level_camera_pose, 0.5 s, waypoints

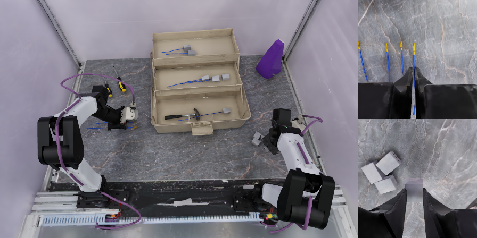R 362 885 377, 36 89 29, 51 7 -86, 24. L -256 884 476, 58 81 7, 1 7 -100, 1. Camera 943, -2 86 50, 100 2 0
R590721344536589529551507414024 L436721369558581507501507400001

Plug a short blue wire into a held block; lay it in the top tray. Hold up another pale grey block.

R590720344536589529551508414000 L436721369558581507501508400000
